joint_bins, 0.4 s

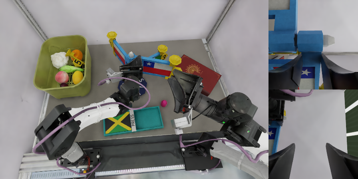R joints 44 34 45 -7 -13 -98, 203 -113 408, 55 83 7, -16 2 99, 70. L joints -53 98 57 41 -52 -89, 389 -12 278, 100 0 0, 0 0 100, 38. Camera -33 32 816, 45 -3 -89, -7 -100 -1

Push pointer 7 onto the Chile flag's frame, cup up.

128 128 128 128 128 128 202 128 131 125 135 128 128 0
